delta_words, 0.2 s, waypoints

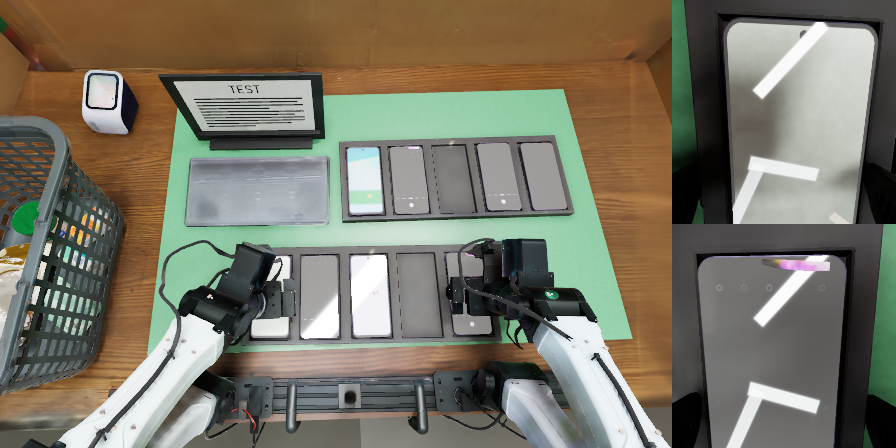R 275 758 123, -7 97 25, 100 7 2, 95. L -138 760 116, 9 96 26, 100 -9 1, 94. Camera 791, 0 94 33, 100 0 0

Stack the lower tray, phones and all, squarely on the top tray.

R left 3 down 1 tipleft 2 close 8 L up 1 away 4 ccw 1 tipleft 1 close 8
